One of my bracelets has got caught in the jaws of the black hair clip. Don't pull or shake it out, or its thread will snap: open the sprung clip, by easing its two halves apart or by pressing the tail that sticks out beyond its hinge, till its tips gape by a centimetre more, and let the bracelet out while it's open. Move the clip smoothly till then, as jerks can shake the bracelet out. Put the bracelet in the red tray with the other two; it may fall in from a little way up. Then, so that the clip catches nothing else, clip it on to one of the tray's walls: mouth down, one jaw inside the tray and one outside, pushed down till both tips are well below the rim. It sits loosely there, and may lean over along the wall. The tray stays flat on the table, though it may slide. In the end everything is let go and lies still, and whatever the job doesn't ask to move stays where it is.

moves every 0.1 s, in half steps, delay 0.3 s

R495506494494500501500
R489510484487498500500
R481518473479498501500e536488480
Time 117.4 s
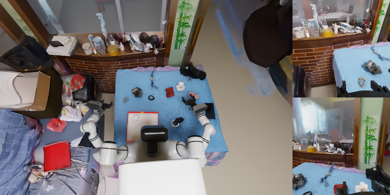C563 R576794401467527590594500534064e578786283 L419794391518557581598499479065e425784293

R478524466473498499500e545482477
R480530454465498496500
R471536445458498498500
R467536444457498497500
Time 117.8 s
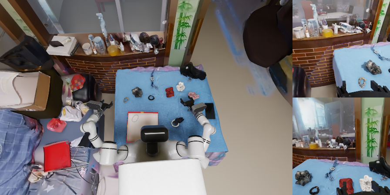C563 R571798395465541584594509534064e582785282 L419794391518557581598499479065e425784293

R466536446457498497500e549482535
R465534448457500497500e545482547
R469534446456500494500
R467534447458500493500
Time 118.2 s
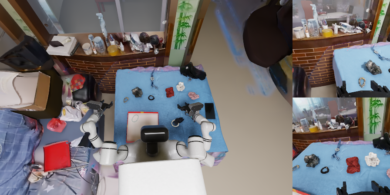C563 R564805385464563569593521530064e589782285 L419794391518557581598499479065e425784293

R466534449458502493500
R466534449459502494500
R466534449458504493500
R468536450458506493500
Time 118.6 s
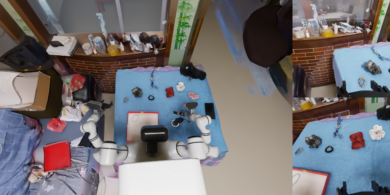C563 R557813373468583545595527519064e594780298 L419794391518557581598499479065e425784293

R465538450458504493500
R469536458463504492500e491484551
R473530466470502492500e500480543
R489522481479502494500
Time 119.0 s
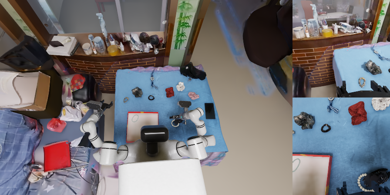C563 R550822361473595517596526505064e591777312 L419794391518557581598499479065e425784293

R491518488485502496500
R495510494491500498500
R497504498e509492505
Re512494501
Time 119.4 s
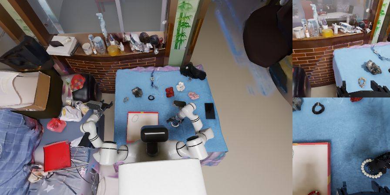C563 R546827356478598501597522498064e590775319 L419794391518557581598499479065e425784293

hold
hold
hold
R505500504504488498500
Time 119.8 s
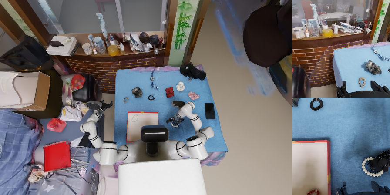C563 R546828356478598500597522499064e590774320 L419794391518557581598499479065e425784293

R508500506505478496500
R514500511505462494500
R517500513507450490500e529462528
R524500518509436489500e532452534
R532500524509422489500
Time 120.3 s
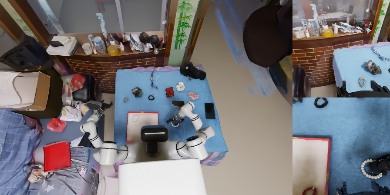C563 R548828357481598498596518522064e593770323 L419794391518557581598499479065e425784293

R532500527507420488500
R530500523506422489500
R527500524503422490500
R530502523500420490500
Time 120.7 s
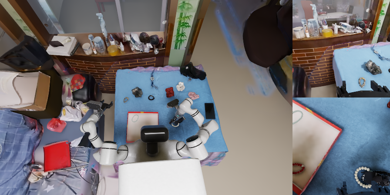C563 R553829361490599496573510567064e596764329 L419794391518557581598499479065e425784293

R527502524499420492500
R529504522496422492500
R527508521493420492500
R527510521493422492500
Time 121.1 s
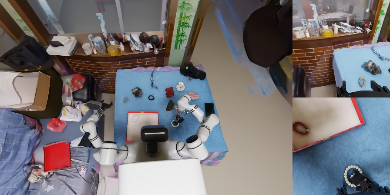C563 R559829365500600493521507598064e596757335 L419794391518557581598499479065e425784293

R522512517492434494500
R516514512491444495500
R511522509494468498500
R508530503498486499500
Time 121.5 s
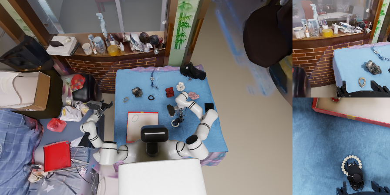C563 R566832369511599490459514590064e593752339 L419794391518557581598499479065e425784293

R504520501
R500508497
hold
hold
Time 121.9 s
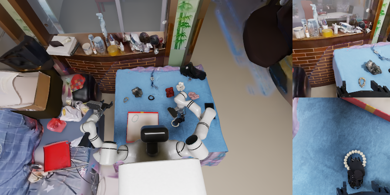C563 R567836370514599490449516585064e592752340 L419794391518557581598499479065e425784293

R501508498500500503495
R501516498500502503495
R505526496499502504492
R504534495501502506494
R506528495500502503492
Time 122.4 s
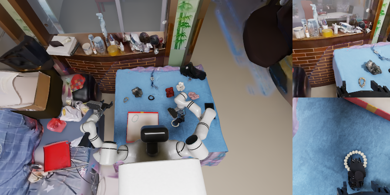C563 R567838370512599490450515585060e593753339 L419794391518557581598499479065e425784293

R504522495499500502494
R501512498500500500460
R500504497500500500460
R498500499500500500462
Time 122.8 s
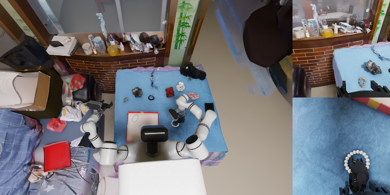C563 R568843369510599490450513585051e593755338 L419794391518557581598499479065e425784293

R498500499500500500468
R498500499500500500468
R498502499500500500468
R501502498
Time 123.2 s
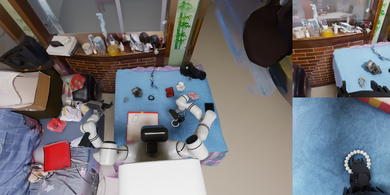C563 R568844369510599490450513585032e593755337 L419794391518557581598499479065e425784293

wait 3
R500490500 L505502496498498493500
R500478500 L510504493498496486500
R502460501501502506490 L517508488495494476500
R503448502503502510490 L521512483494492468500e501502478
R507436500503504515490 L529516479492490461500e501504473
R503426500503508520490 L530518475490488454500
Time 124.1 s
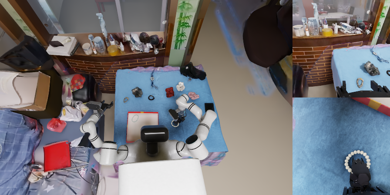C563 R567838369507599491449511586032e597753336 L422795389522556580597486482065e426785291

R489424501506532522490 L534518476487488452500
R473426502507552523490 L534518476485488451500
R457444500505560514490 L535518474484488452500e504502478
R446462499502564504490 L534518473481488453500e501502473
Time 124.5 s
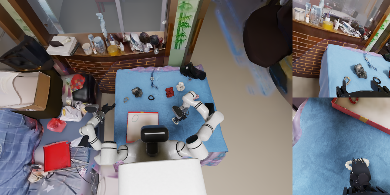C563 R565825369493600494459502591032e602749334 L427798385532553578590458492065e427785288

R429478501502560501490 L530518475481490455500
R428488502502560501490 L532518474481490455500
R426496501502560501490 L535516474478490453500
R427500499500560500490 L535516474478492453500e497498478
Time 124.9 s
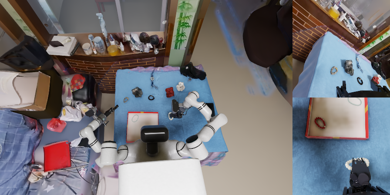C563 R553816370486599503515499599032e601750334 L435802379545549575567426509065e430786284

R427500499500560500490 L534516476477492455500e491496473
R427498499503562500490 L528518474475492458500
R430498496503560500490 L530516475475494458500
R431498495500560500490 L535516474473494456500
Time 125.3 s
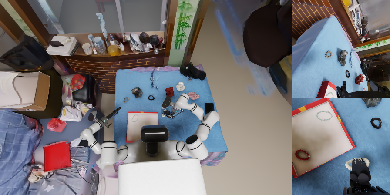C563 R540816370488599509556499583032e592754339 L442805375555545570540412524065e431786282

R432500496500560500490 L535516474472494458500
R434500494500560500490 L535516474469494458500e490496480
R435500490500562500490 L534516476468496460500e484494478
R435500490500562500490e421488515 L525516474468496463500
